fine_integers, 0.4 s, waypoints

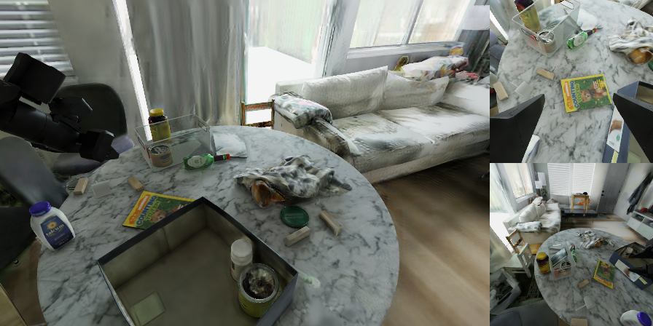R 425 42 254, 64 11 -76, 24 -97 6, 86. Camera 223 -507 562, 68 46 -57, 57 -82 1
42497,4196,25424,-28955,-3894,-10739,8600

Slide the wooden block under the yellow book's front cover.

51675,12680,16031,-27405,-9028,-8190,8600
